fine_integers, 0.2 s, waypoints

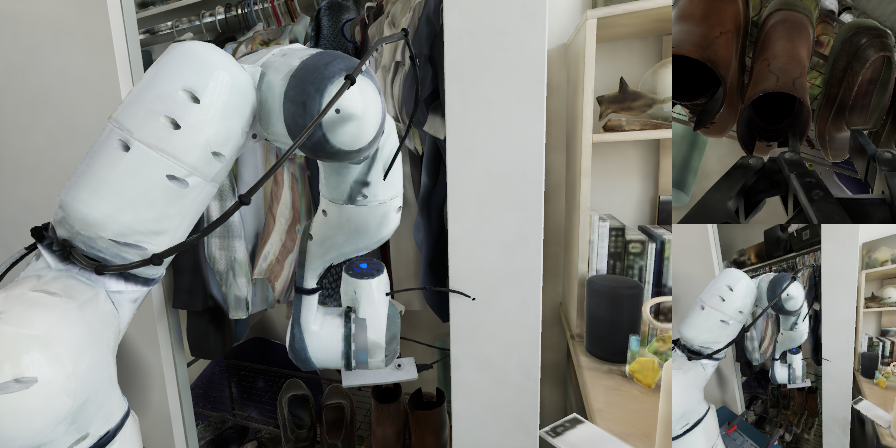R 551 -27 -17, 38 23 -90, -56 83 -3, 43. Camera -150 -413 481, 83 53 -17, 53 -85 -7
55085,-2709,-1694,-7883,25709,1495,4265

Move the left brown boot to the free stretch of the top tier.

55976,-3340,-2289,-8389,25623,1465,4232
